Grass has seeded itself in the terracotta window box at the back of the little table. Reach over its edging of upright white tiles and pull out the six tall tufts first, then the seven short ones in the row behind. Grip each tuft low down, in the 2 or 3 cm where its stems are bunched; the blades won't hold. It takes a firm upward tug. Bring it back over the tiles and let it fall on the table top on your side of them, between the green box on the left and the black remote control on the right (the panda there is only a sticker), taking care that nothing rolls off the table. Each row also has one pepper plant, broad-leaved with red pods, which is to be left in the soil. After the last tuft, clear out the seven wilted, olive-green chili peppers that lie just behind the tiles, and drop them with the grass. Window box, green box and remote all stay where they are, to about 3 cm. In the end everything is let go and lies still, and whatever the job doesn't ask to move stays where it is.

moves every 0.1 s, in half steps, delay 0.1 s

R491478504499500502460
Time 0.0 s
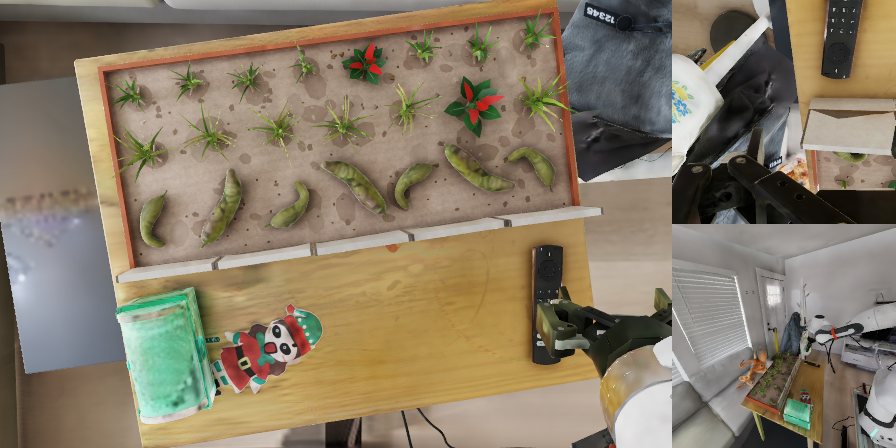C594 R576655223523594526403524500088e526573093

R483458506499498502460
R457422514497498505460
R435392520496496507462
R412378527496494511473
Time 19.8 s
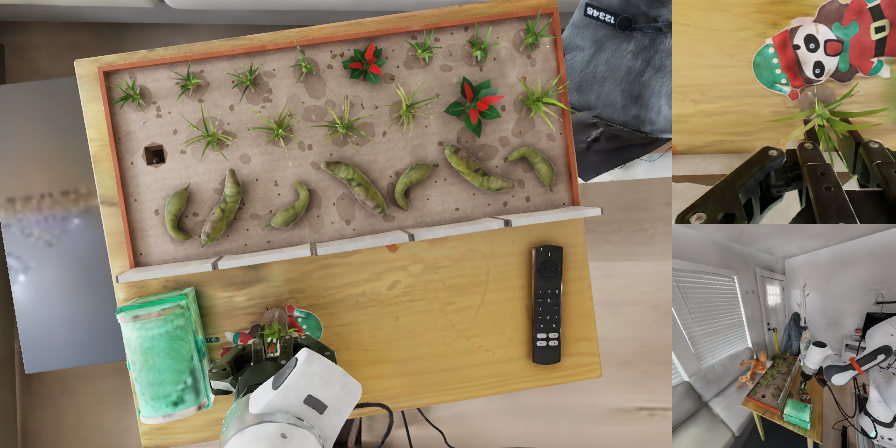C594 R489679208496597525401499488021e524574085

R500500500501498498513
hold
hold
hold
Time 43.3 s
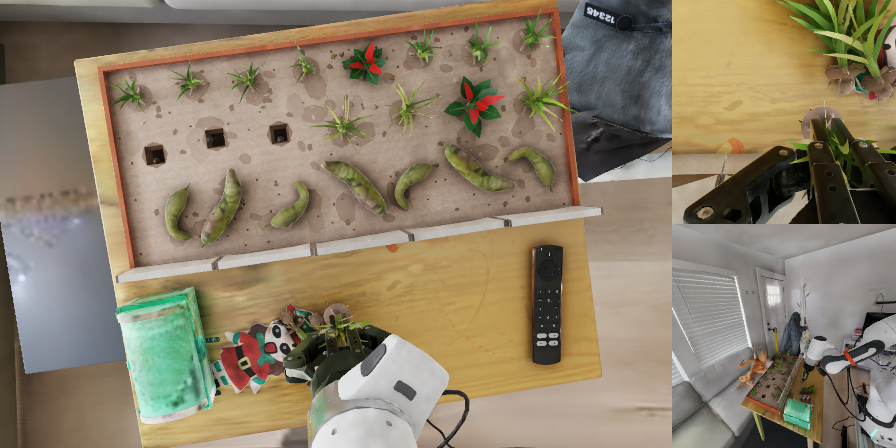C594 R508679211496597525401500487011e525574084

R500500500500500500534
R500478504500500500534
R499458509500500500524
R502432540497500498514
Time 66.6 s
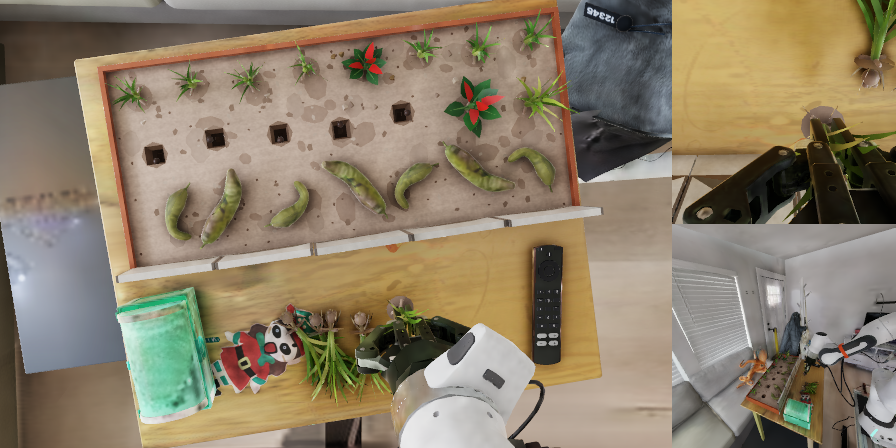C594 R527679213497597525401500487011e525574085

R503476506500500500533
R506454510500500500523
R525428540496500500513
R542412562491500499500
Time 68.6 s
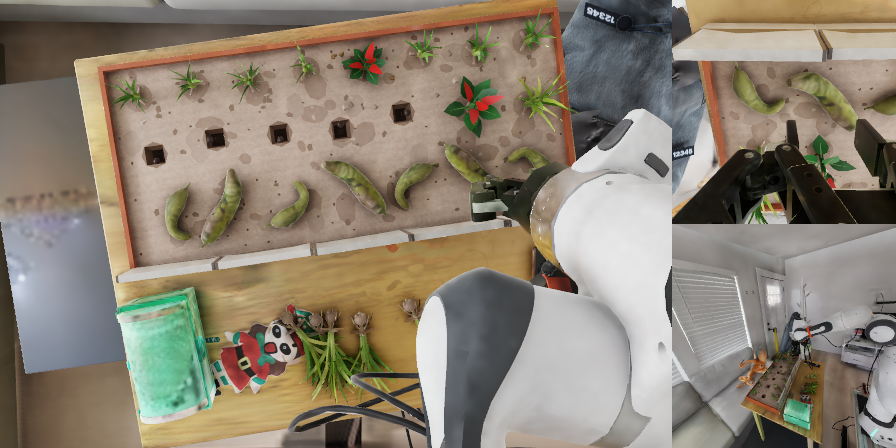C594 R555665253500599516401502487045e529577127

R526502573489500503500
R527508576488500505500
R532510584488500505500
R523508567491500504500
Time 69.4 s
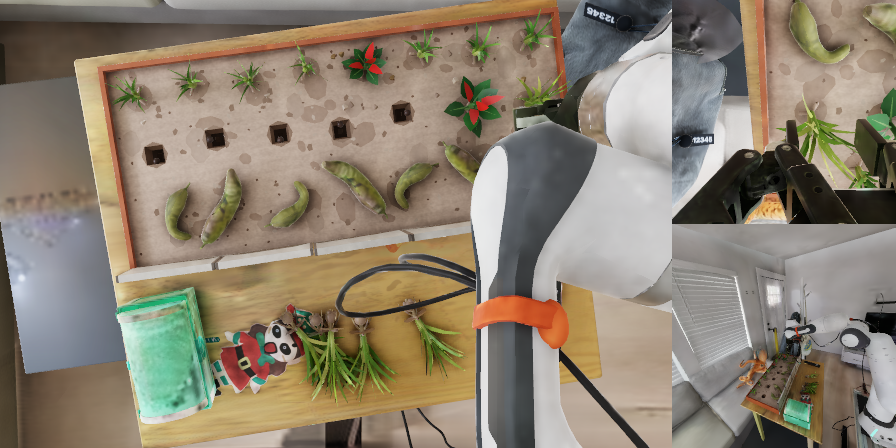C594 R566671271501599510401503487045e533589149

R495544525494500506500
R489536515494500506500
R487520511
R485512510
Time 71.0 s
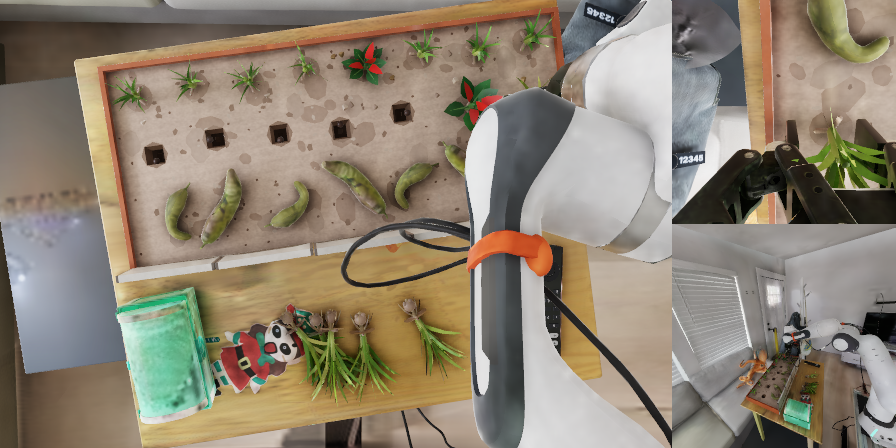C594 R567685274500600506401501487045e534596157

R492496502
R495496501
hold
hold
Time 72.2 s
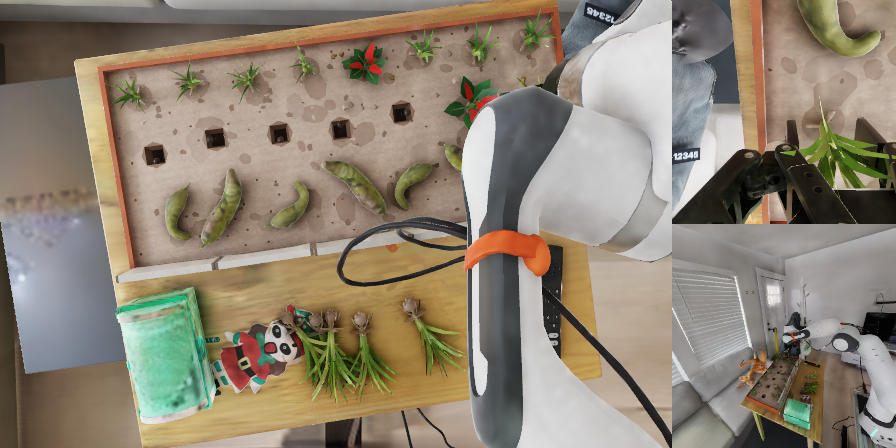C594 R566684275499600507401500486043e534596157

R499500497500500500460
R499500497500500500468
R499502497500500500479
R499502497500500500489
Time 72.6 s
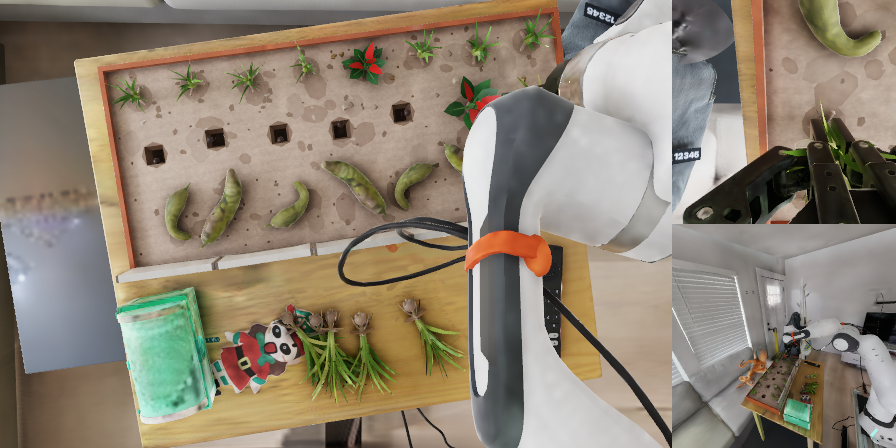C594 R566684275499600507401500487011e534596157

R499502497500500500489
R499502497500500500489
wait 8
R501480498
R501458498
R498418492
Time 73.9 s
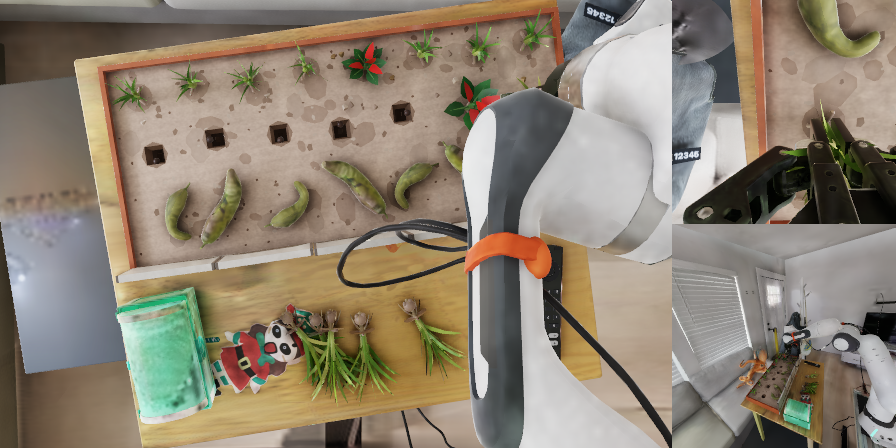C594 R566684275499600507401500487011e534595156

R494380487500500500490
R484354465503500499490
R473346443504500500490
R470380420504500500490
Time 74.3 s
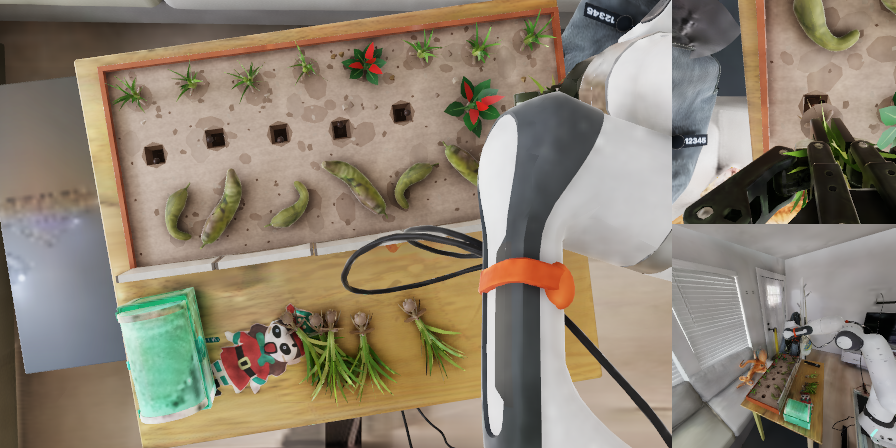C594 R566671273498600510401500487011e534591151

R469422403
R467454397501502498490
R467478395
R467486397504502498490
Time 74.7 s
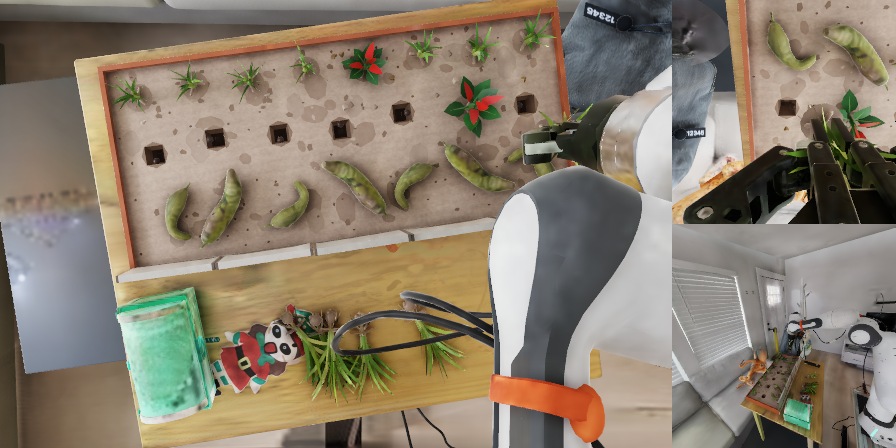C594 R561657262496599512401498486011e532582138

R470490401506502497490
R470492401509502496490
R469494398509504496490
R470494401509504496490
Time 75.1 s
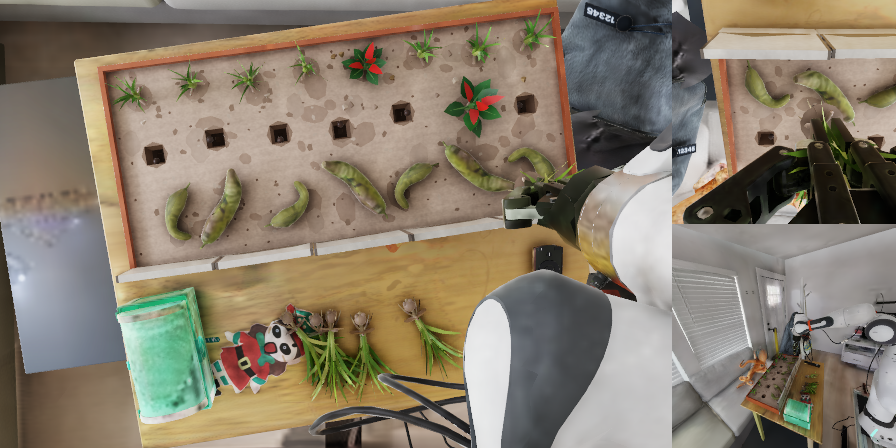C594 R556656248496599514401498485011e530576123

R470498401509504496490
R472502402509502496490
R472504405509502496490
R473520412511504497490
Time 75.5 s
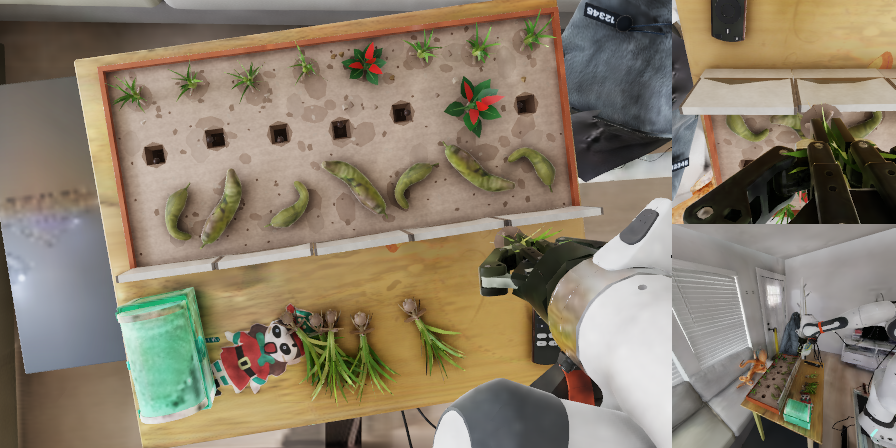C594 R551657234496598517401498485011e528573107

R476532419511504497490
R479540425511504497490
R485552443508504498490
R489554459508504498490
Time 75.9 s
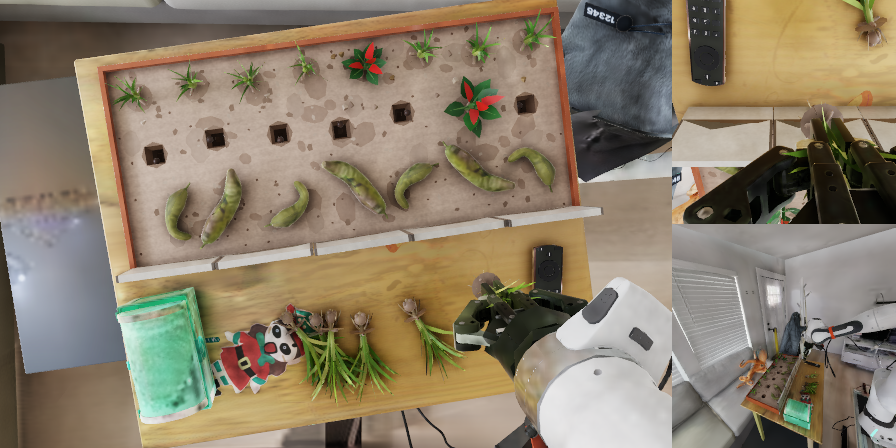C594 R547663221495598521401498486011e526573093

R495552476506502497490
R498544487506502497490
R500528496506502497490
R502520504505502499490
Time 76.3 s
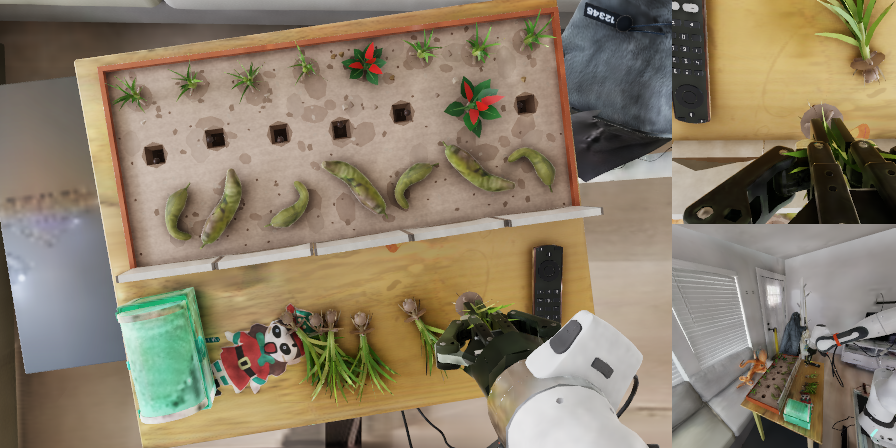C594 R545673215496597523401499486011e526574088

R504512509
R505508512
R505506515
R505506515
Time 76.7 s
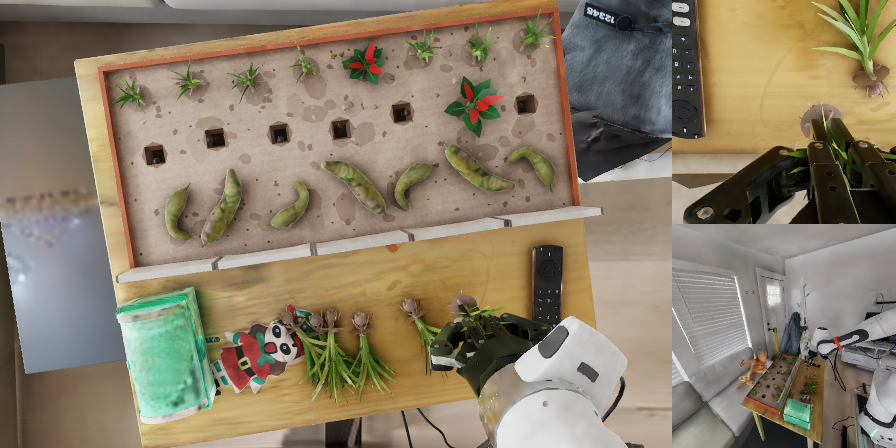C594 R545677214496597524401499486011e526574088

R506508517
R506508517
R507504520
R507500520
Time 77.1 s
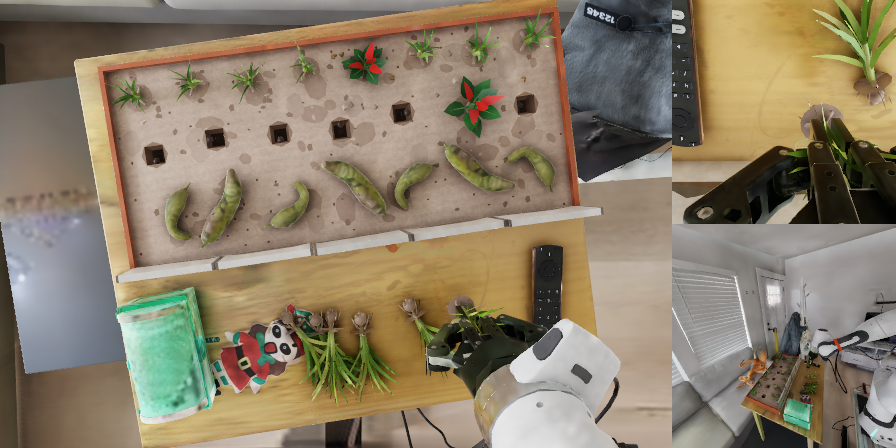C594 R545679213496597524401500486011e526574088

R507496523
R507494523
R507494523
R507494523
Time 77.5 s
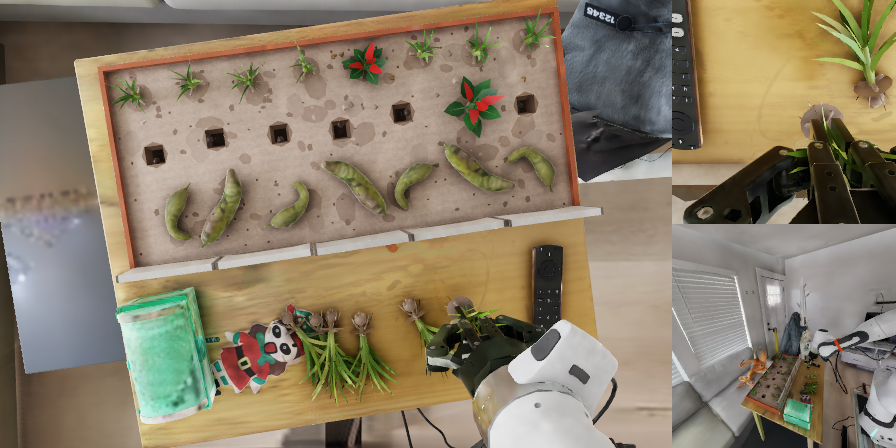C594 R545680213496597525401500486011e526574088

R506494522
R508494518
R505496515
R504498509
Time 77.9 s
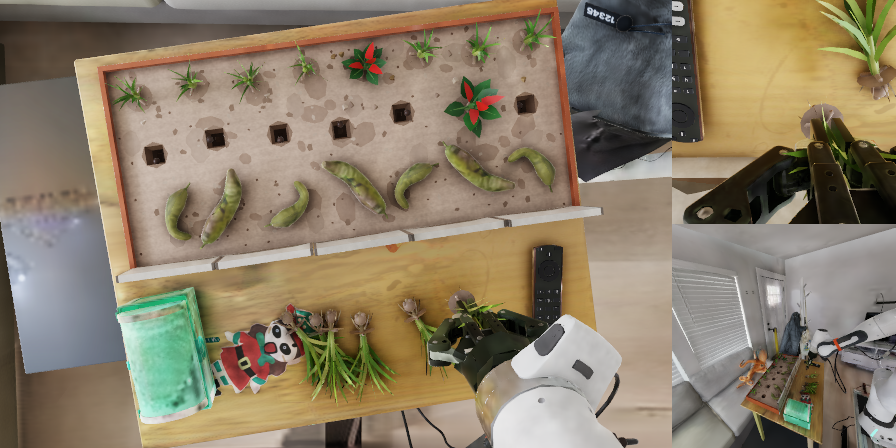C594 R545679214496597526401500487011e526574089

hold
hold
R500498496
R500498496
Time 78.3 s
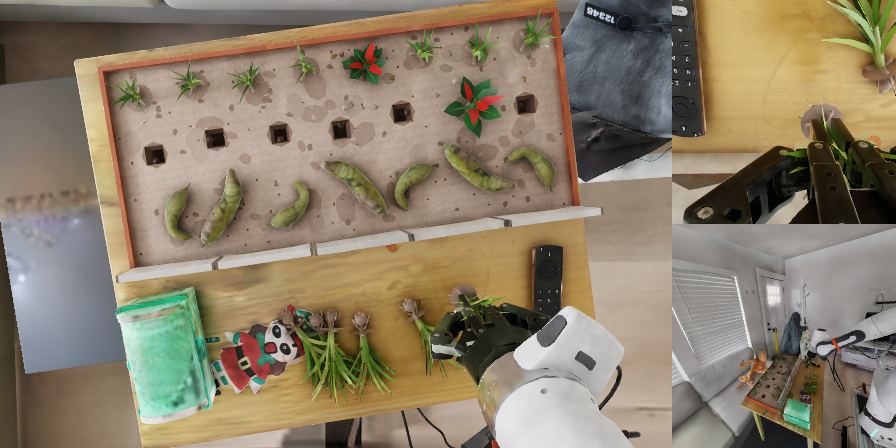C594 R546679216496597525401500487011e527573091

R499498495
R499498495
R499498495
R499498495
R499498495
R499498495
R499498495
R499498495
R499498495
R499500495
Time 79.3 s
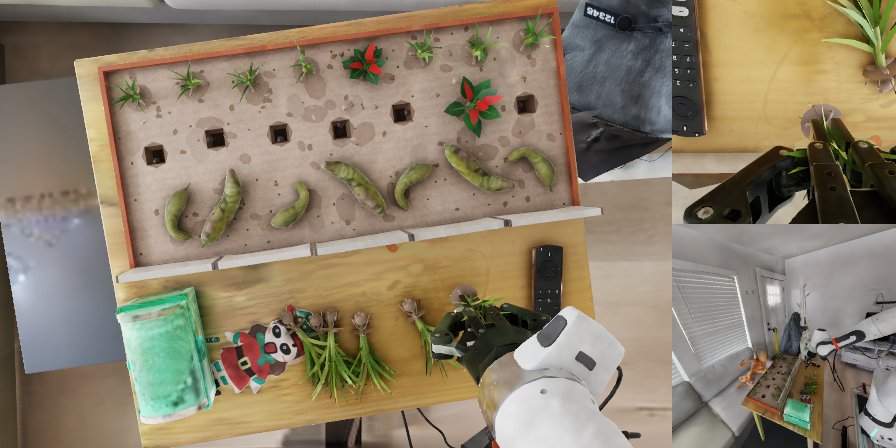C594 R546679216496597525401500487011e527573091

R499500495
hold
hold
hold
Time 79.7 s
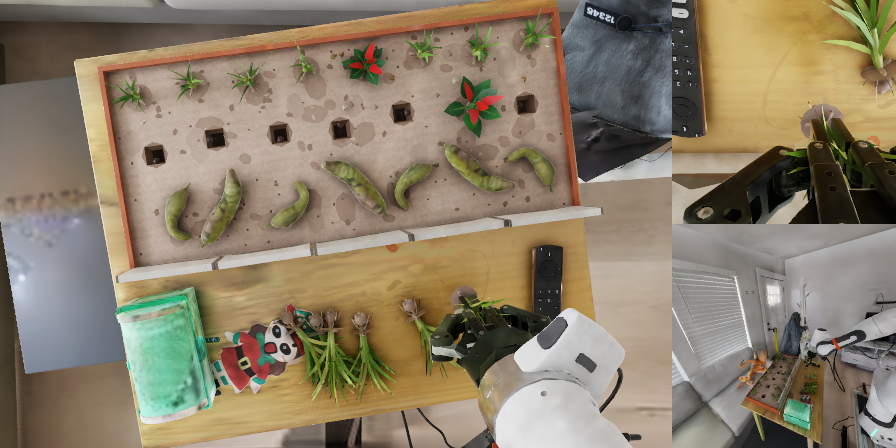C594 R546678216496597525401500487011e527573090

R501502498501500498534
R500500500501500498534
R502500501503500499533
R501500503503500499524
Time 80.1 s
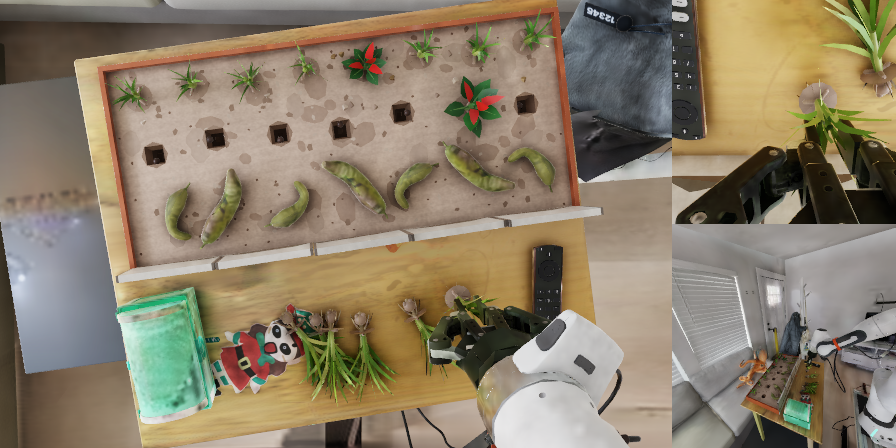C594 R546679215497597525401500487026e527573090

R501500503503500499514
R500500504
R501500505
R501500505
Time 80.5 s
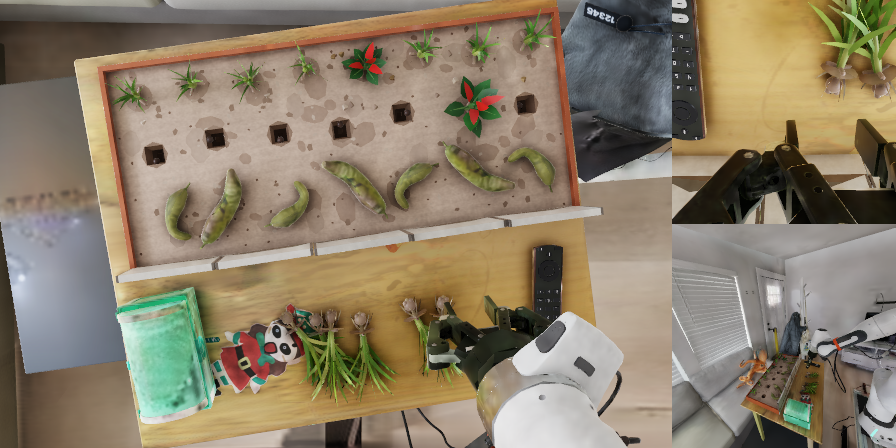C594 R546679215497597525401500487045e527573090

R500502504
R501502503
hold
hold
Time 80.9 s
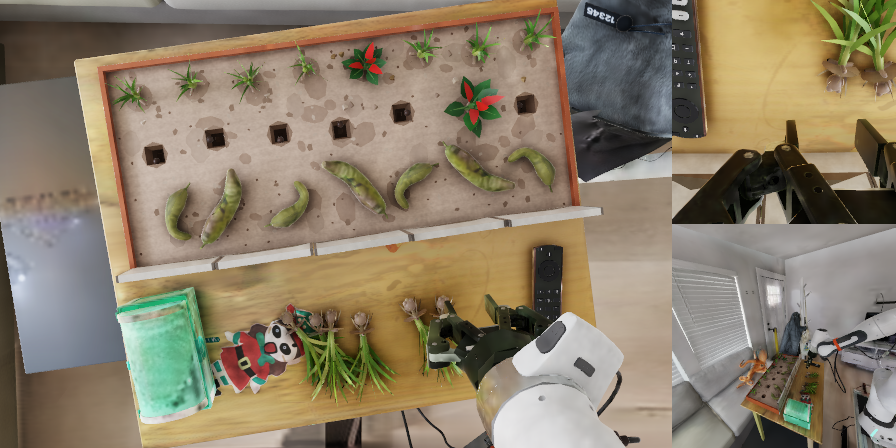C594 R546679215497597526401500487045e527573089

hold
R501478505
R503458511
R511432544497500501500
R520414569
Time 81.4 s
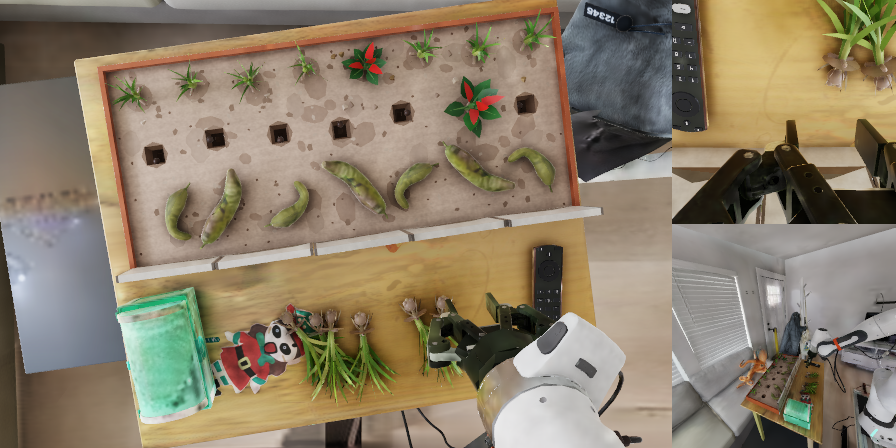C594 R546676217497596527401501487045e527573090

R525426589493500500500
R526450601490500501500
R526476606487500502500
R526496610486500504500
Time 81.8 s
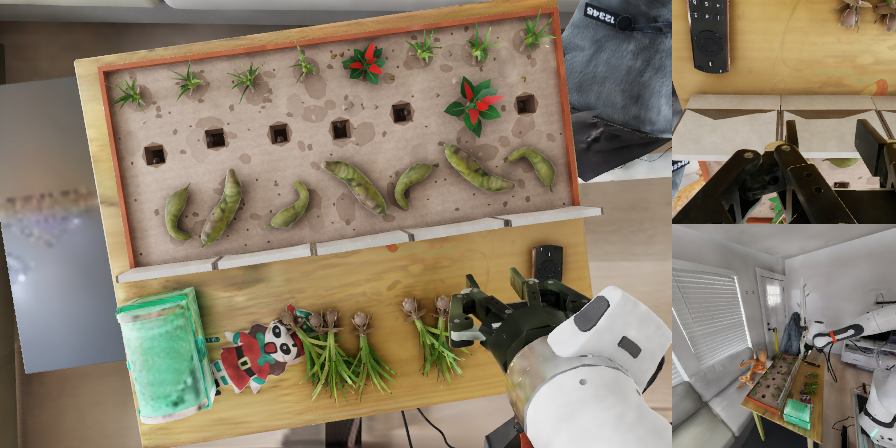C594 R549664227498596529401502487045e527573094

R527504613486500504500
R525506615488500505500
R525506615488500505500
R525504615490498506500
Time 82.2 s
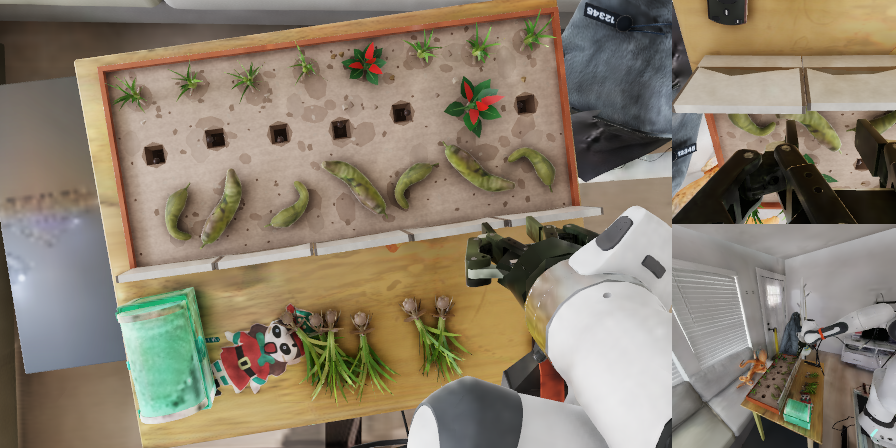C594 R553663241499596527401503488045e528573110

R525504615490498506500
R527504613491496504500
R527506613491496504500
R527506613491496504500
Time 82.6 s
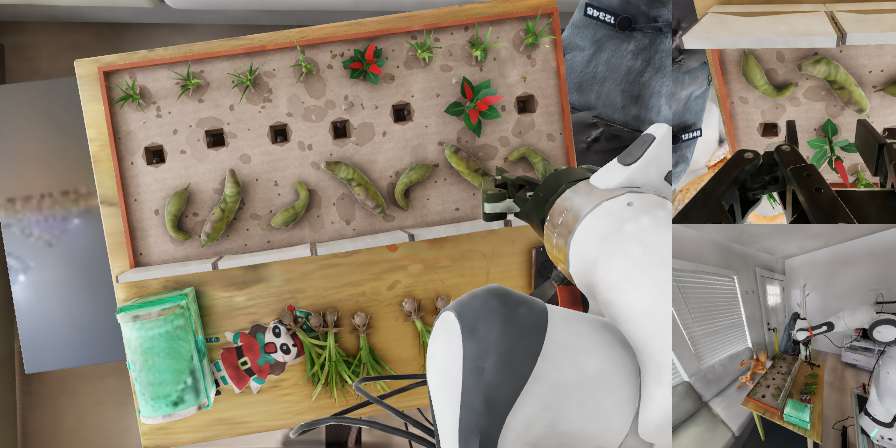C594 R556663256500597525401502489045e529577125

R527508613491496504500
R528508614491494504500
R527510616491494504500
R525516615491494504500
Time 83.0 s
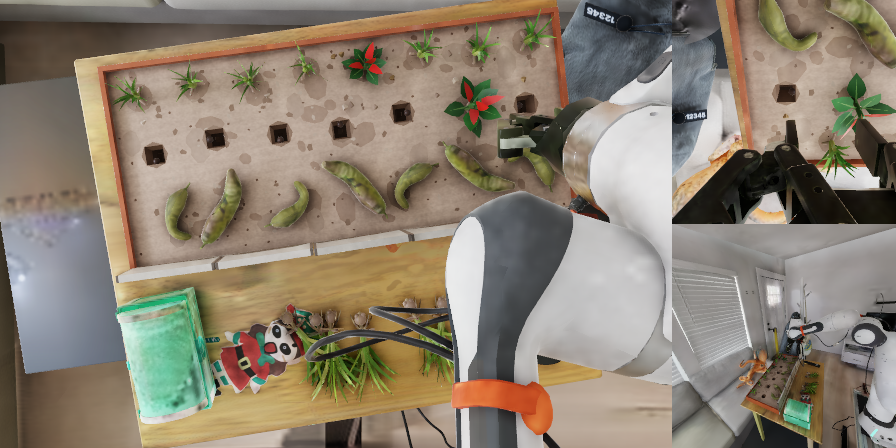C594 R560663270500597524401502489045e531583139

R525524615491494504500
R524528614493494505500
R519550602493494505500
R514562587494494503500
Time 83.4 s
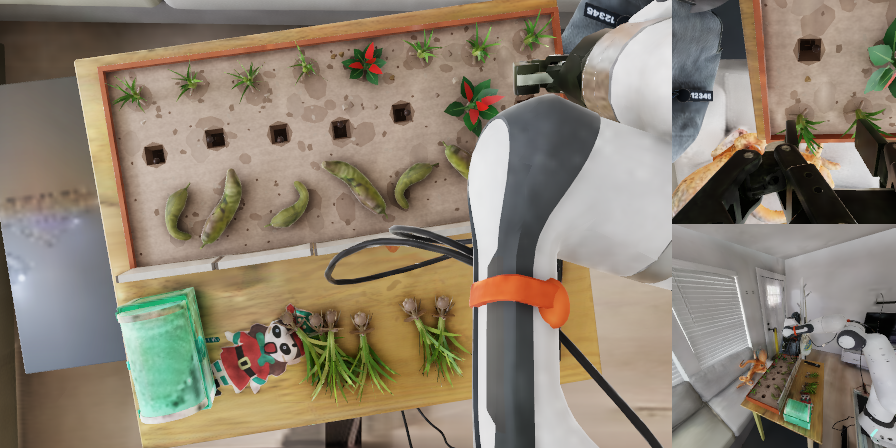C594 R564666283500598522401502489045e533592153

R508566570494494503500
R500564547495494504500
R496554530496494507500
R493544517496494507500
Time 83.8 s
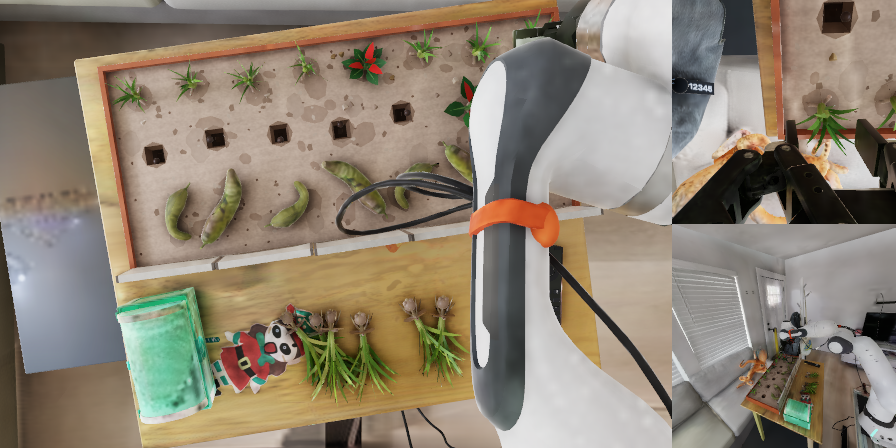C594 R567675292501598520401503489045e535602162

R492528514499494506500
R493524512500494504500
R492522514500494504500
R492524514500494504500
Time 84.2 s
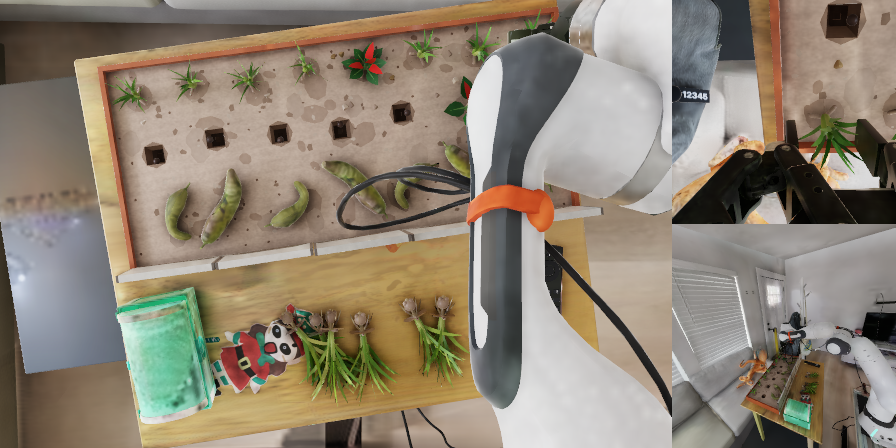C594 R567679292500598518401502489045e536604164

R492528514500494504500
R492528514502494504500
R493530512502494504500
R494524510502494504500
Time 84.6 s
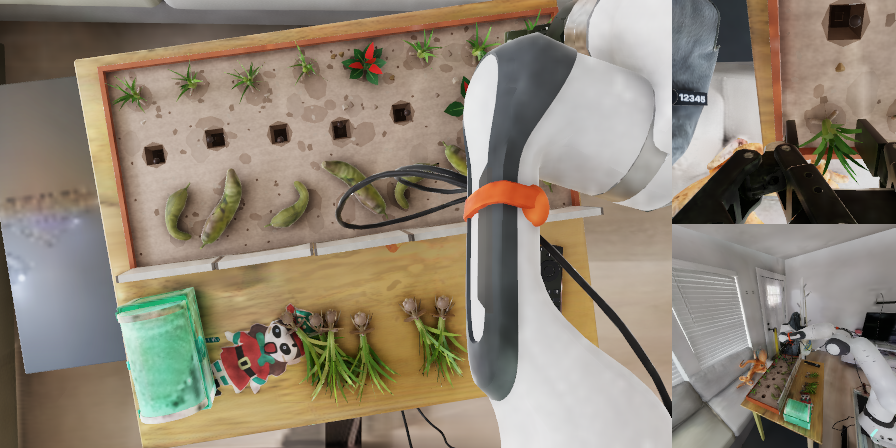C594 R567681292500598518401502489045e536605165

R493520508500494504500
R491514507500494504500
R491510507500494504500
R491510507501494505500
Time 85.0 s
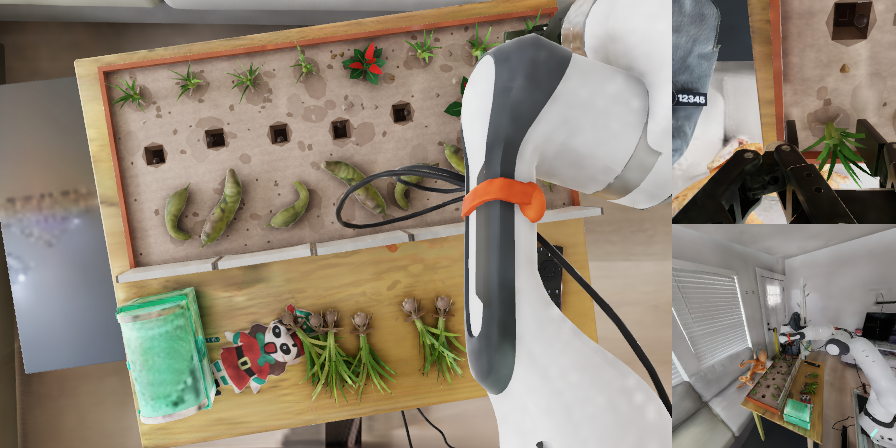C594 R567683293500598518401502489045e536606165

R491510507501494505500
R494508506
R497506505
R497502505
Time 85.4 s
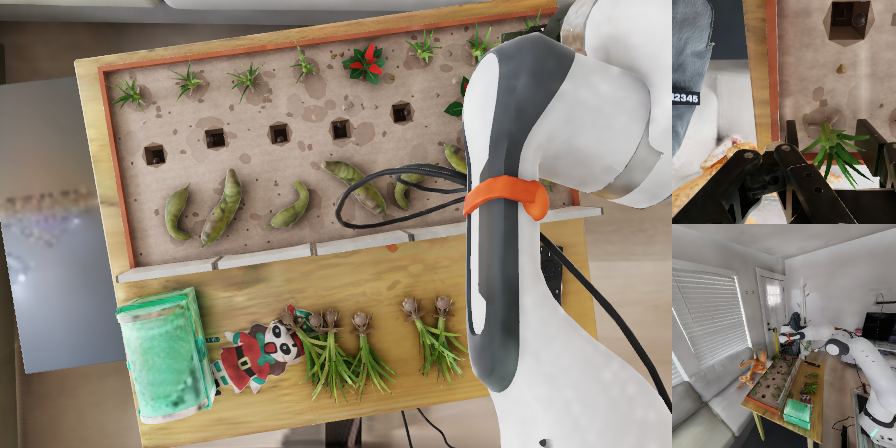C594 R566684293498598519401500487045e536606165

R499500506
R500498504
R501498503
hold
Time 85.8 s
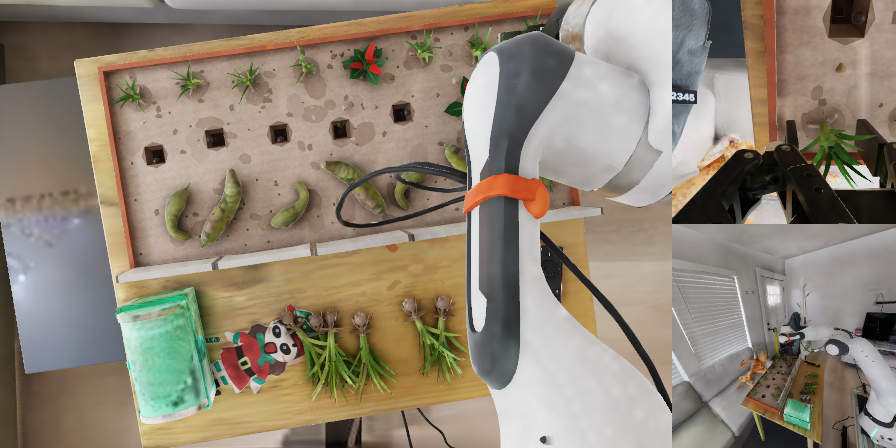C594 R566685294497598519401500486045e536606166

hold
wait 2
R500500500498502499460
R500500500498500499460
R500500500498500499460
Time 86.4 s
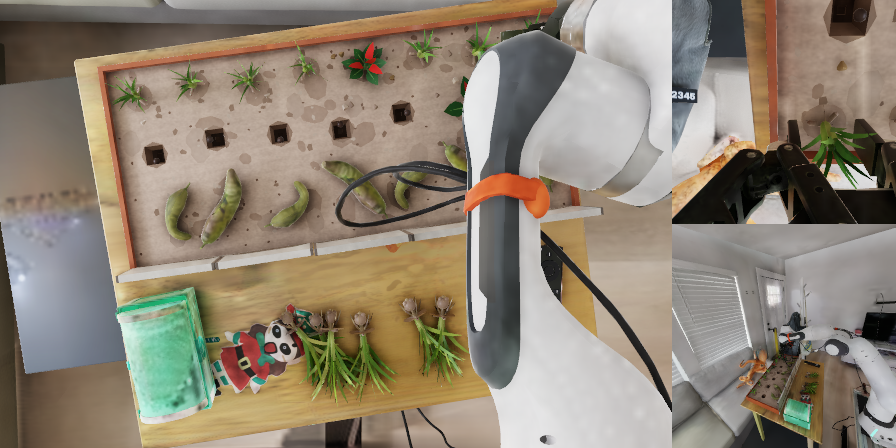C594 R566684294497598519401500486037e536607166

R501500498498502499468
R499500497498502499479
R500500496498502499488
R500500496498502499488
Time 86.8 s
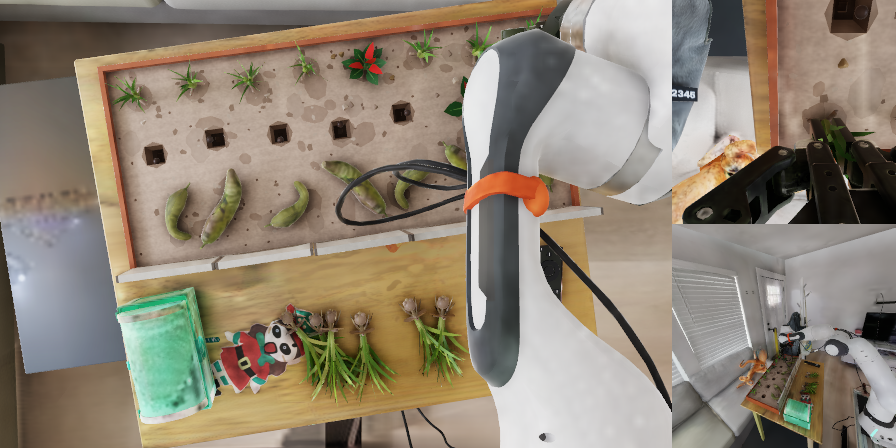C594 R566685294497598519401500486012e536607166

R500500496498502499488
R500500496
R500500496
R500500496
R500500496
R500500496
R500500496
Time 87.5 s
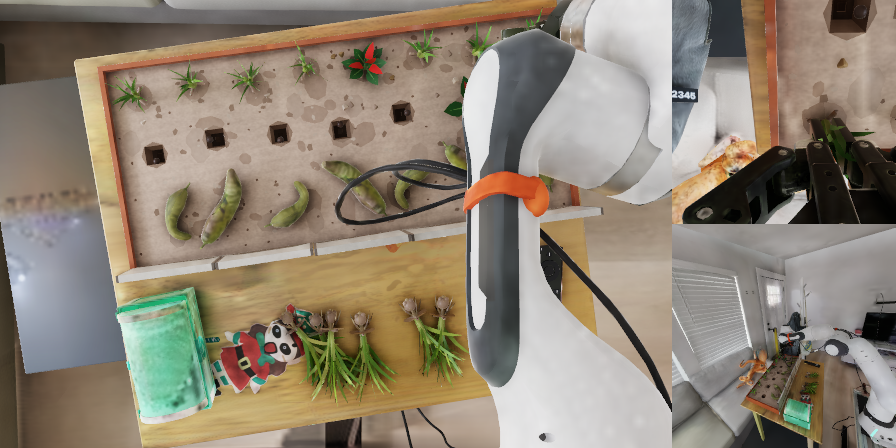C594 R566685294497598519401500487012e536607166

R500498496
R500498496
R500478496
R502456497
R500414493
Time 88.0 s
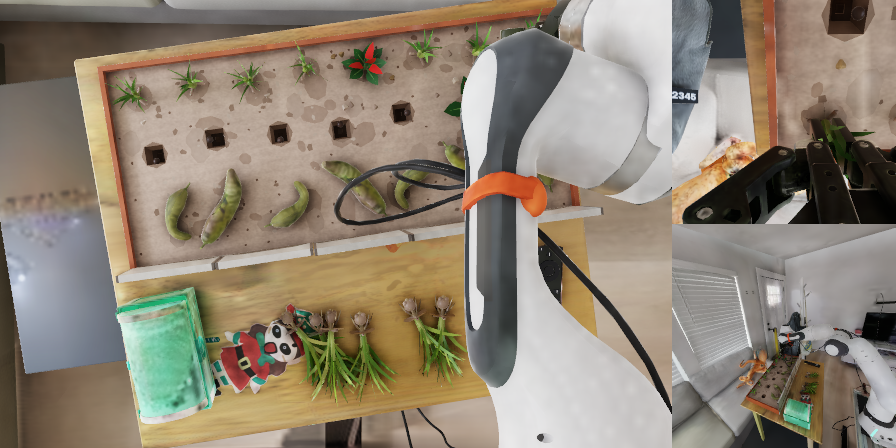C594 R566684294498598519401500487011e536607166

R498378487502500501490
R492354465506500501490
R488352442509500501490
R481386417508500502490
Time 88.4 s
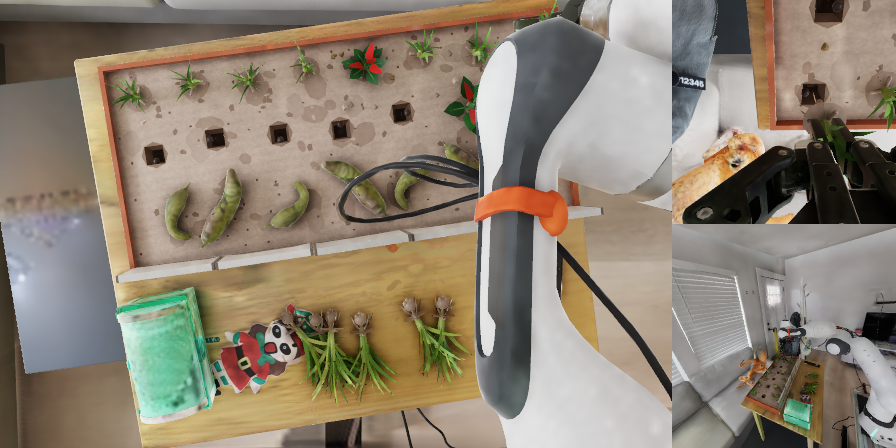C594 R565669293498598520401500487011e536603163

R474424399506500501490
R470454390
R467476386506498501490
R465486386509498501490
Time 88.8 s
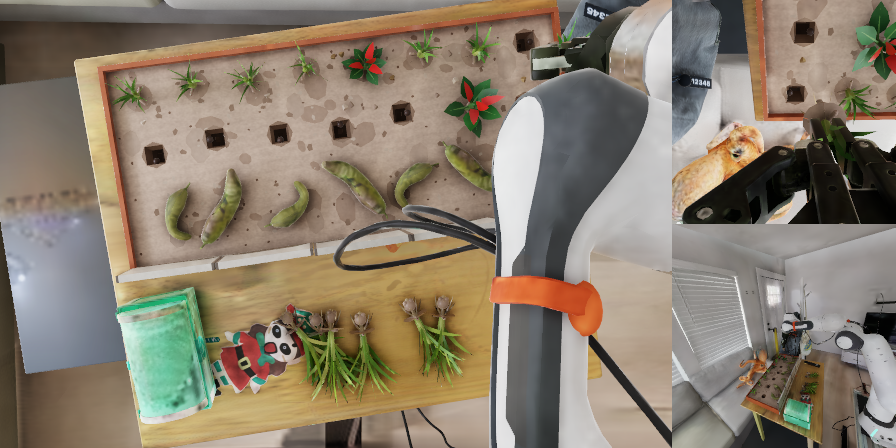C594 R563655282497598521401500487011e533591151

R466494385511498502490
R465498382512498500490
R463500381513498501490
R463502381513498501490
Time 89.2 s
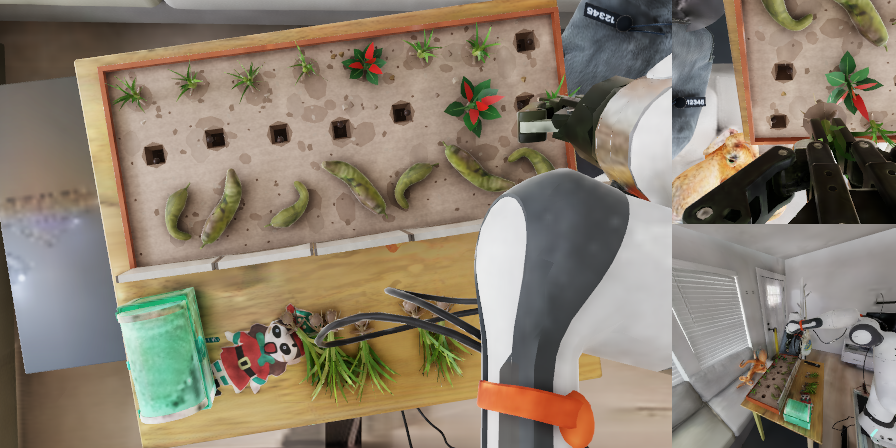C594 R559654268497597523401500487011e531582137

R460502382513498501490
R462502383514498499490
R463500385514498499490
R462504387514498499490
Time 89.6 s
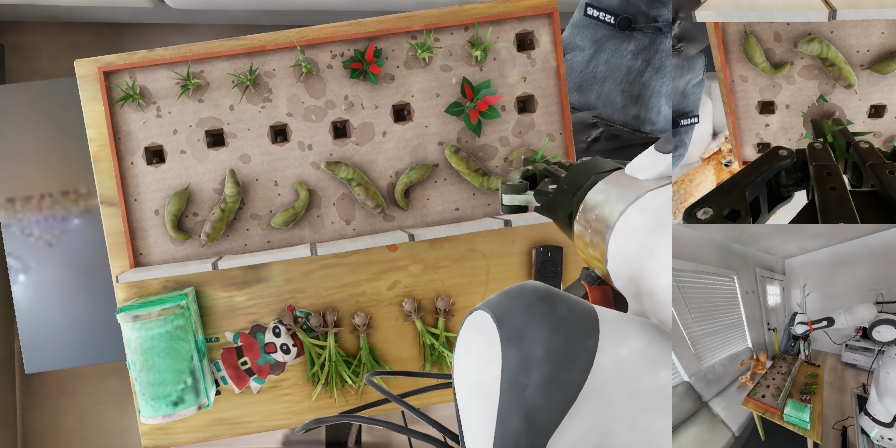C594 R555654254496597526401499487011e529576121

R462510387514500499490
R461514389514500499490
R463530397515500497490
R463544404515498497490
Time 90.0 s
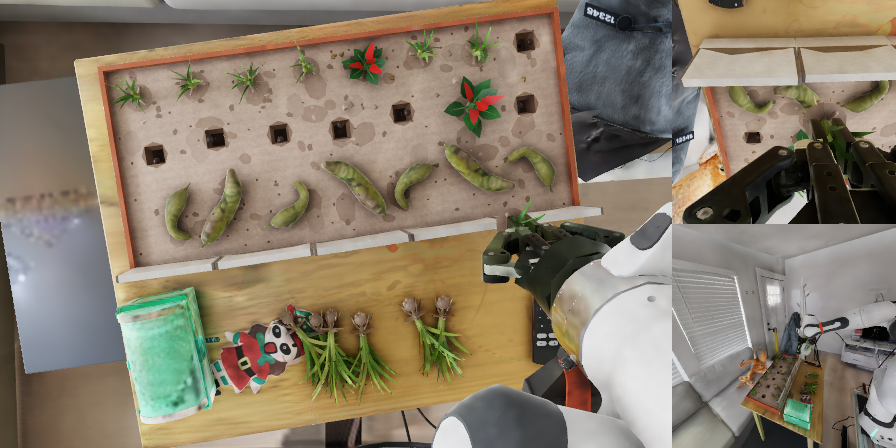C594 R552655239495596528401498487011e528573106

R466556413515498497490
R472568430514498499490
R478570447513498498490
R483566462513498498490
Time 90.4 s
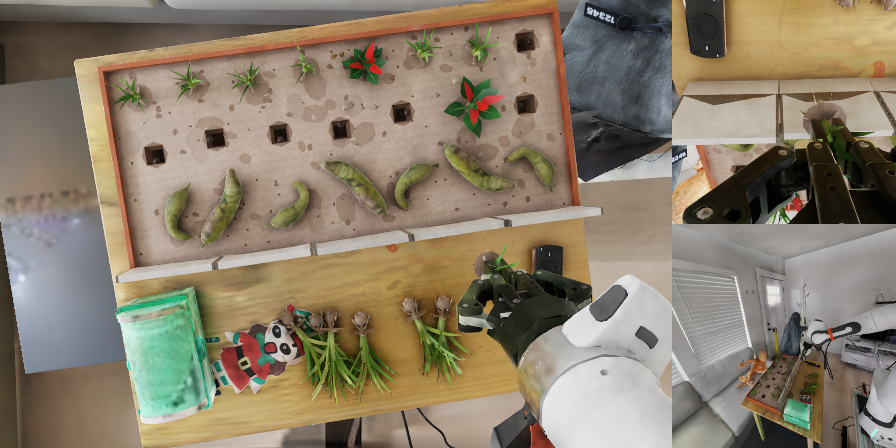C594 R548664228495595531401499488011e527573094

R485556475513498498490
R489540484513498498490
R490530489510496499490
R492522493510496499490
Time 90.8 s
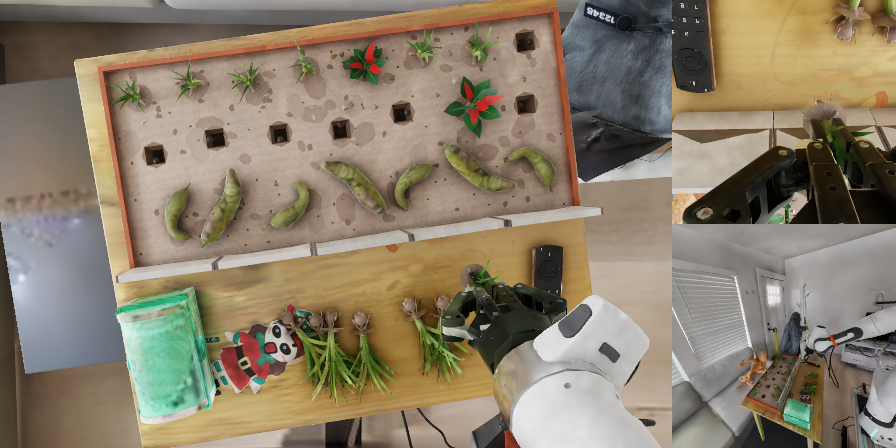C594 R547673224496594532401499488011e527573093

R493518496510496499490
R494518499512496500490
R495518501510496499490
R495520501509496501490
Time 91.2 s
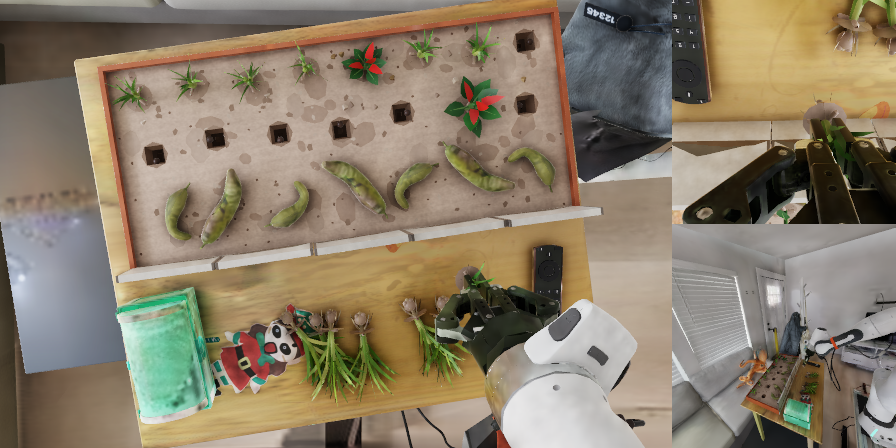C594 R547676223496594533401500488011e527573093

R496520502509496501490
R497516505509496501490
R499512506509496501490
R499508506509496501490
